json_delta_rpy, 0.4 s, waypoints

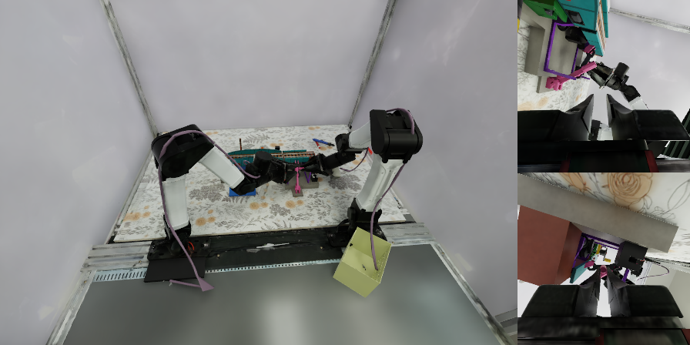R 294 -181 80, 24 72 -65, -95 2 -32, 11. L 236 -117 137, 65 -71 -27, 28 -11 95, 28. Camera -381 67 707, 73 -6 -69, -8 -100 0

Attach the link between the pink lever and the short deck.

{"right": {"position": {"x": 1.8, "y": -0.4, "z": -3.2}, "rotation": {"roll": -0.2, "pitch": 6.0, "yaw": 0.1}, "grip": 0.00}, "left": {"position": {"x": -0.2, "y": 0.1, "z": -0.1}, "rotation": {"roll": 0.1, "pitch": 0.1, "yaw": 0.0}, "grip": 0.33}}
